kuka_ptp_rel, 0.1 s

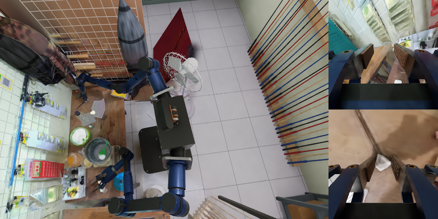R joints 152 -97 -47 -46 64 -48, 655 -523 18, 28 0 -96, 19 -98 6, 33. L joints -156 -86 76 3 -110 88, 553 257 197, 87 48 -14, 37 -81 -46, 43. Camera 47 254 1516, -7 -34 -94, -98 19 0

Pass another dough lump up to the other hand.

R: PTP_REL {A1 -0.10, A2 -0.22, A3 -0.48, A4 0.25, A5 0.12, A6 -0.25}
R: GRIP(29.2)
L: GRIP(43.7)
